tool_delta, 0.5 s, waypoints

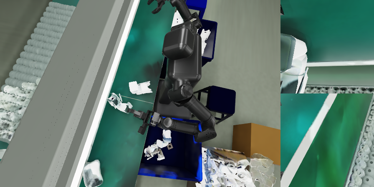R 74 988 1068, -77 58 -27, -34 -2 94, 94. L -85 1137 198, -80 51 32, -47 -86 20, 94. Camera 1602, 0 96 30, 100 0 0

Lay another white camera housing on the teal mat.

L539480468502504542499
